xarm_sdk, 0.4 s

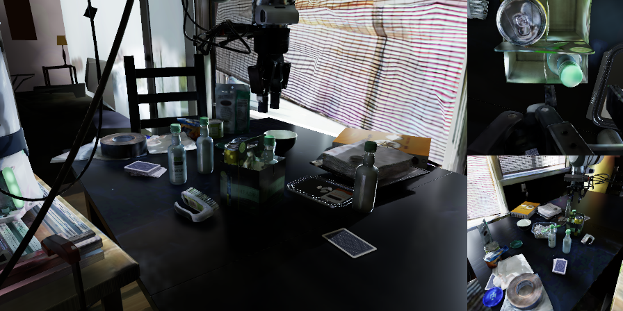R 495 -240 238, 0 1 -100, 99 15 0, 45. Camera -100 -738 391, 66 68 -33, 72 -70 0
arm.set_servo_cartesian([495.2, -240.0, 238.4, 179.9, -0.4, 98.9])
arm.set_gripper_position(436)

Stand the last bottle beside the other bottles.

arm.set_servo_cartesian([496.9, -242.9, 236.2, 180.3, -0.3, 98.8])
arm.set_gripper_position(441)
